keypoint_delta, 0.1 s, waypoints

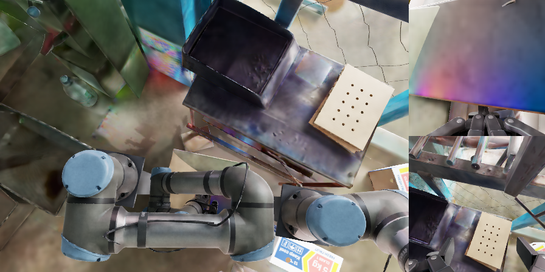R 447 485 286, 9 88 47, 98 0 -19, 88. L 14 1265 -15, 34 90 26, -7 30 -95, 0. Camera 1527, 0 98 20, 100 0 0

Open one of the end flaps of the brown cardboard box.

L521444497494503501494503501
